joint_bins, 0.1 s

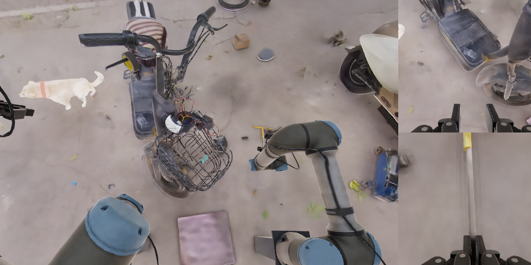R joints -81 -170 -98 9 87 19, 597 -440 87, 21 -5 -98, -19 -98 1, 9. L joints -31 -71 -91 -103 65 80, 394 560 942, 42 -17 -89, -37 -93 0, 32. Camera 77 21 1467, 43 1 -90, 2 -100 0

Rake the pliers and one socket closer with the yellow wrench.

128 128 127 128 128 127 0 128 128 128 128 128 128 92
